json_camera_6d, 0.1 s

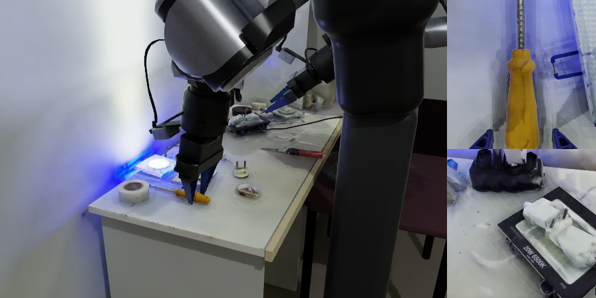R 133 -125 1208, -79 47 40, 24 -36 90, 103. L -57 95 889, -16 85 50, 52 -35 77, 41. Camera 444, 0 -92 -38
{"right": {"position": [0.133, -0.125, 1.208], "rotation": [-0.567, -0.805, -0.174, 0.239, -0.363, 0.900], "gripper": 0.103}, "left": {"position": [-0.057, 0.095, 0.889], "rotation": [-0.836, -0.388, 0.389, 0.524, -0.354, 0.775], "gripper": 0.041}}

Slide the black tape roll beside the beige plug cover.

{"right": {"position": [0.133, -0.125, 1.208], "rotation": [-0.567, -0.805, -0.174, 0.239, -0.363, 0.900], "gripper": 0.102}, "left": {"position": [-0.056, 0.096, 0.889], "rotation": [-0.838, -0.385, 0.387, 0.521, -0.355, 0.776], "gripper": 0.042}}
